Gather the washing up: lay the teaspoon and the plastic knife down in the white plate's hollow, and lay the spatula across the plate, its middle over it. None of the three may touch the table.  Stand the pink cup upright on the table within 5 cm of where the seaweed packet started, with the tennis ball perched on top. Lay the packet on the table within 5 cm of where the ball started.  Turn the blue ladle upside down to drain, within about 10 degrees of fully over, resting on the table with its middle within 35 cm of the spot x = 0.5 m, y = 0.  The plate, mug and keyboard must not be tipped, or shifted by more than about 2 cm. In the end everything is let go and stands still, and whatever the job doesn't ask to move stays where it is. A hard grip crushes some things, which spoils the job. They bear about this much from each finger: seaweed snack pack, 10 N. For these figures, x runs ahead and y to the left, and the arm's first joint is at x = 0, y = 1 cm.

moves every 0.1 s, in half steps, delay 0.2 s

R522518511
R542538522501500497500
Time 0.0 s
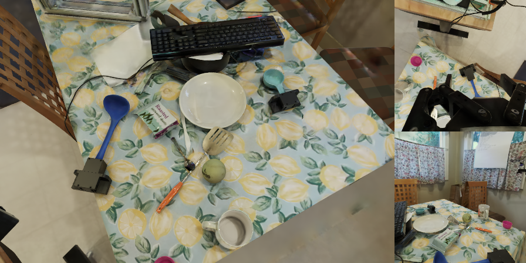C563 R433578266478597496416483552083e375511176

R542538522
R555548524500498496500
R567554525
R576558529499498494500
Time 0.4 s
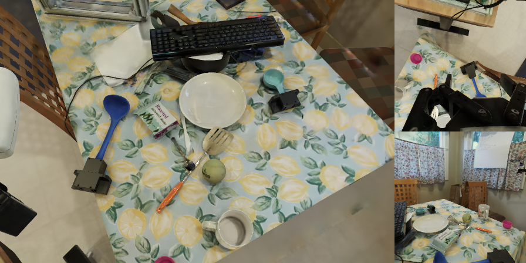C563 R437582270479598497416483552083e377510178

R565548521
R567550522499498494500
R571550524499498494500
R578554529499498494500
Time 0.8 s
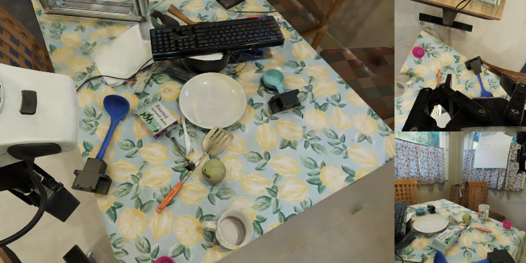C563 R445590274481598497416485552083e382508184

R566544523
R569546525500498496500
R573548528499498494500
R582554532499498494500
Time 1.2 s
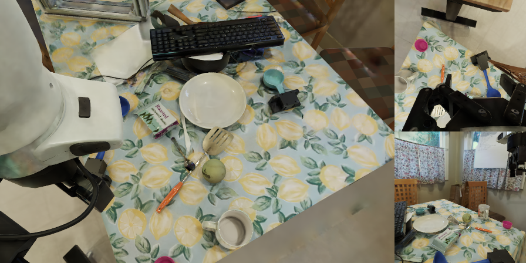C563 R453598278483599498416486552083e387507190

R568544524497498495500
R570548527497496495500
R574552530499496494500
R580556533499498494500
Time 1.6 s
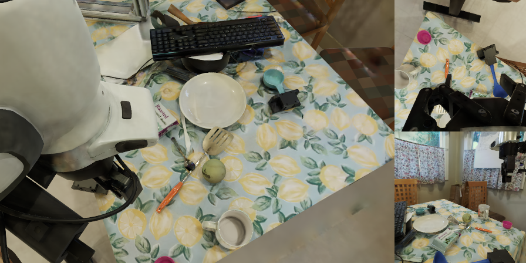C563 R461606282485599498416488552083e392508197

R568546524
R571550524498498497500
R576552529499496494500
R580558533499496494500
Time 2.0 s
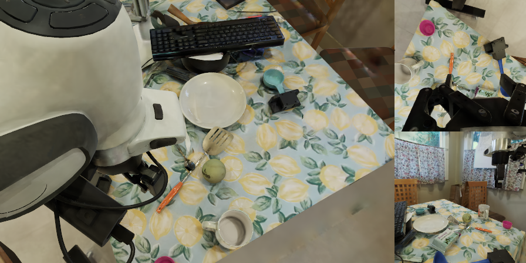C563 R469615286488599499415490552083e399509205

R568548526499498494500
R570552527499498494500
R573554528499498494500
R579560531499496494500
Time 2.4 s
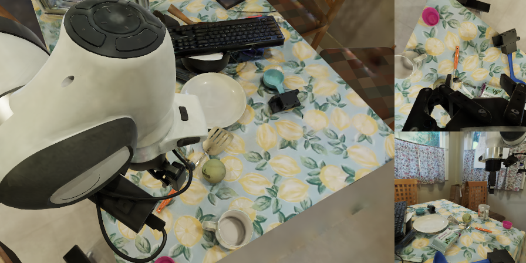C563 R477623290490599500415492552083e405511212

R567550525497496495500
R570554527497496495500
R574558530499498494500
R580564533499498494500
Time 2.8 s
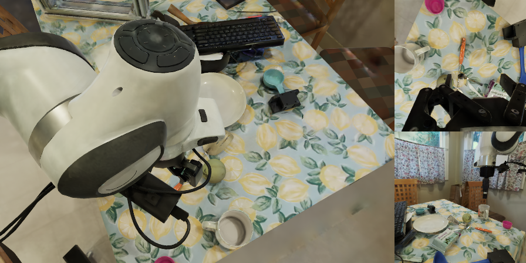C563 R484630293492600499415493552083e411514218

R569552525
R570556527500498496500
R572558531500498496500
R577564535501498493500
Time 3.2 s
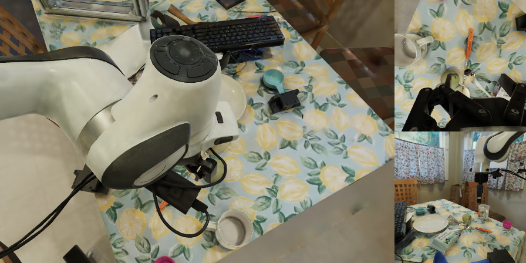C563 R492639298494600499415495553083e418520225

R564554528
R567558529
R567558529
R569556530500496496500
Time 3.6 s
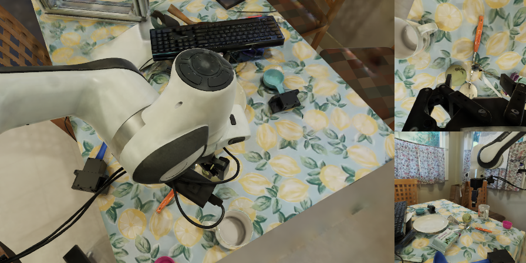C563 R499647301496600500415497553083e423525230

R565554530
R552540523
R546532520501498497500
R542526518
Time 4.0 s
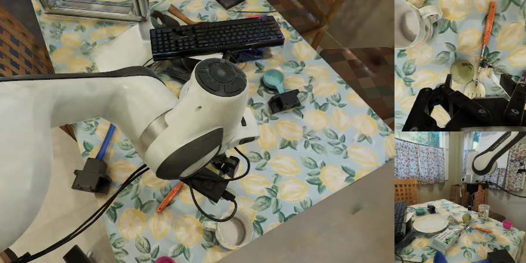C563 R505654304497600499415498552083e428530235

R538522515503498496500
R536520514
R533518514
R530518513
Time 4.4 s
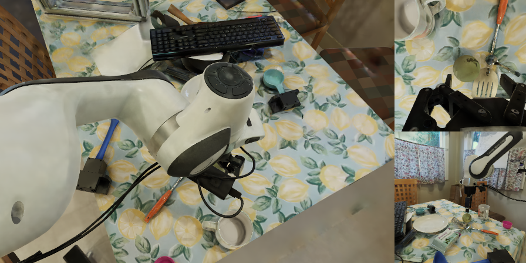C563 R509658306499600499415499552083e431534237

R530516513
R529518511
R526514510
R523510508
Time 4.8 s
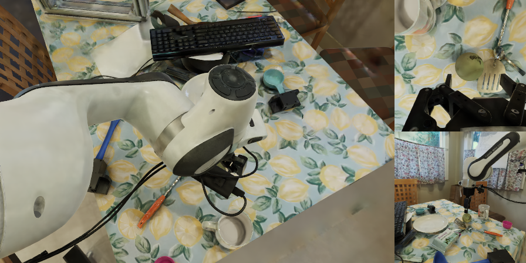C563 R511660307499600499415499552083e432536239

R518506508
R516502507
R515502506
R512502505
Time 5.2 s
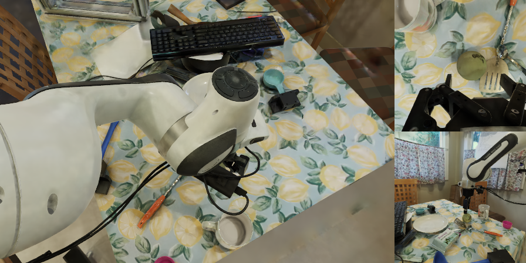C563 R512661307499600499415500552083e433538239

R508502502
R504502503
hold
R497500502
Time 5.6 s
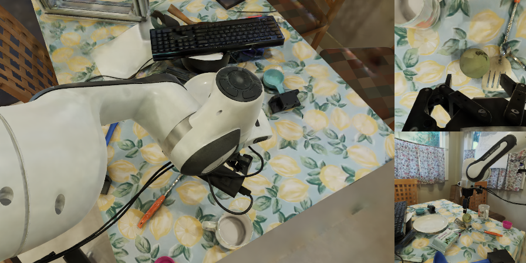C563 R514661307500600500414500551083e434538240

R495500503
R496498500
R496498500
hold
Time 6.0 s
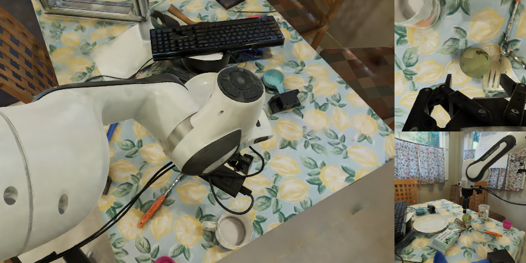C563 R514661308499600500414499551083e434539240

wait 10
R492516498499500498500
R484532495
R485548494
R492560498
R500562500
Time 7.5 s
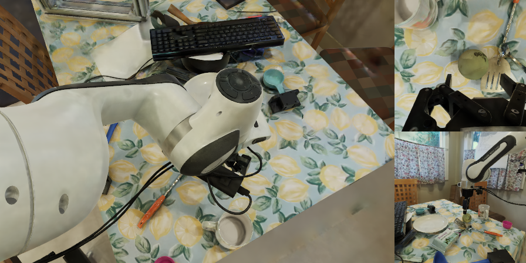C563 R512664307498600500414499551083e434539240

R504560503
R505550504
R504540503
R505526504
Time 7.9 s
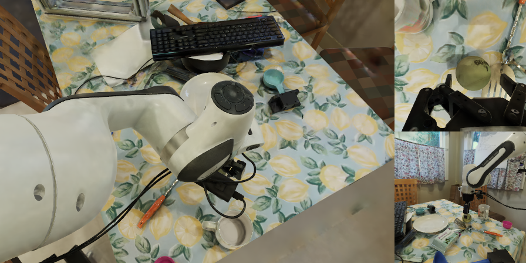C563 R511672306498600499414499551083e435542241

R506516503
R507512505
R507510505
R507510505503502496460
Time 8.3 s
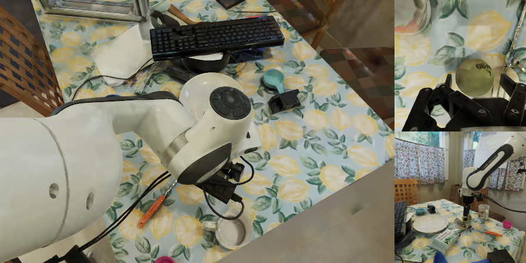C563 R511673306498600499414499551083e436543242

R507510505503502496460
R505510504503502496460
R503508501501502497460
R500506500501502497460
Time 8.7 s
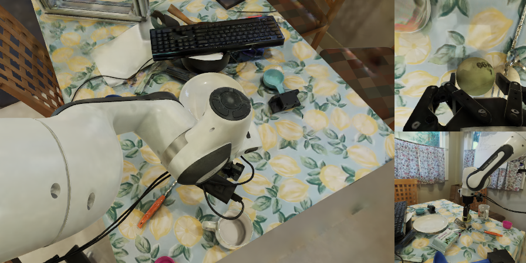C563 R511673307499600500414499551065e436543242

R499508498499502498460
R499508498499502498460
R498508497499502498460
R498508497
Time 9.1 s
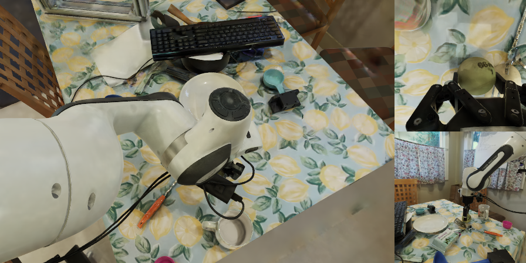C563 R512673307500600500414500551062e436543242

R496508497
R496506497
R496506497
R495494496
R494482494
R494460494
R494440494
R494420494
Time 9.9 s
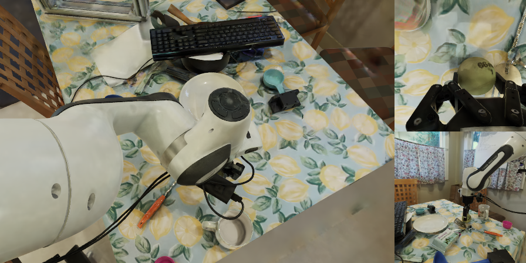C563 R512673307500600501414500552062e436542242

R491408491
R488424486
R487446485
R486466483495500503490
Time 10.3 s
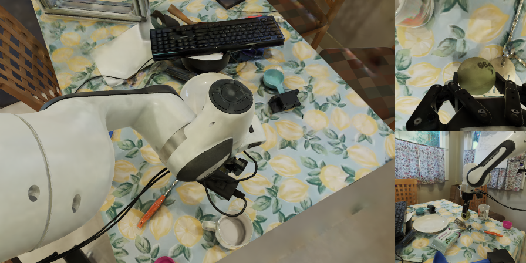C563 R513665309501600502414500552062e434540240

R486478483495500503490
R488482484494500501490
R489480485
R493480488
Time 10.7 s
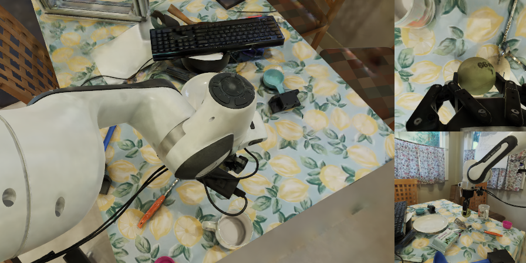C563 R512663308501600502415499552062e433538239

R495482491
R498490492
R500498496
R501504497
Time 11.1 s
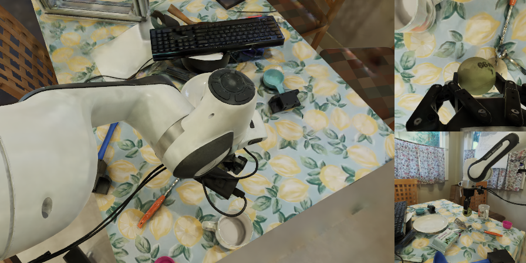C563 R511660307500600501415500552062e432536239

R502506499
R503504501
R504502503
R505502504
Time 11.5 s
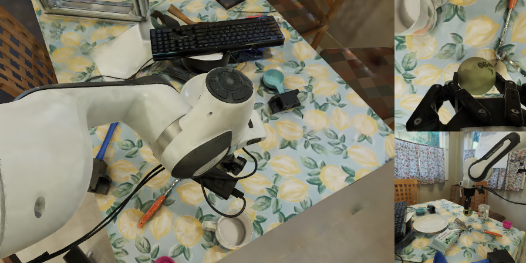C563 R510660306500600500415500552062e432536239

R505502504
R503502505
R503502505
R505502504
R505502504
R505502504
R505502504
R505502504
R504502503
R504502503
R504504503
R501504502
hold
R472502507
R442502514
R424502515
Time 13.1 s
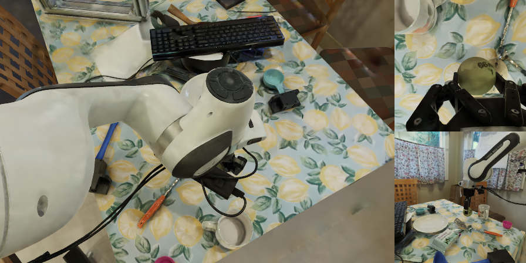C563 R511661307501600500415501552062e431536239

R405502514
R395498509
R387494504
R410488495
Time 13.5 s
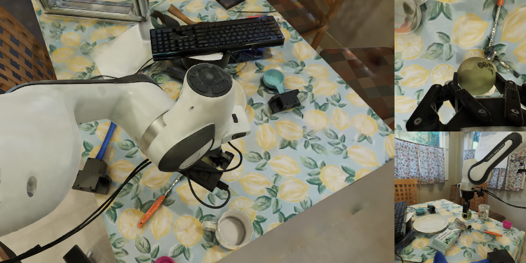C563 R499664312501600500415501552062e428535241

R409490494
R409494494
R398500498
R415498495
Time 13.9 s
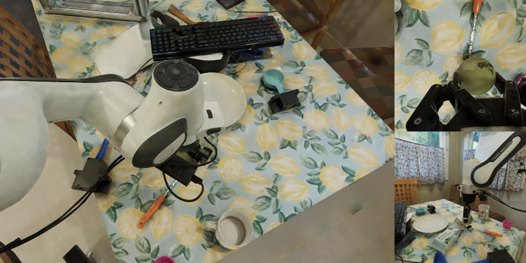C563 R489665314501600500415501552062e424532241

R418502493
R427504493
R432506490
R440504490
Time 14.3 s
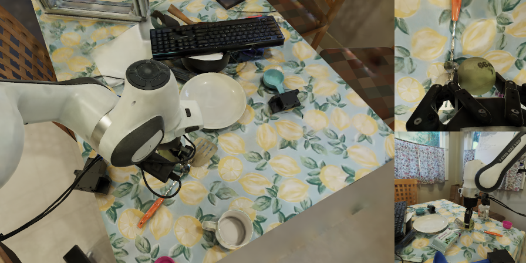C563 R478668316501600500415501552062e420531242

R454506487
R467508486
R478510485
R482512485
